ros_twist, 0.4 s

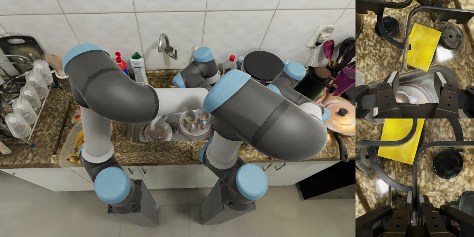R 363 -409 162, 3 8 -100, 94 -35 0, 6. L 414 -210 195, -11 -41 -91, -97 26 0, 46. Camera -177 18 998, 52 -1 -85, -2 -100 0

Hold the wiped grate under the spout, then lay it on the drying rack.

right_twist: {linear: {x: 0.030, y: 0.063, z: 0.006}, angular: {x: 0.00, y: 0.00, z: 0.19}}
right_gripper: {position: 0.000}
left_twist: {linear: {x: 0.002, y: 0.005, z: 0.007}, angular: {x: 0.01, y: 0.00, z: 0.03}}
left_gripper: {position: 0.040}
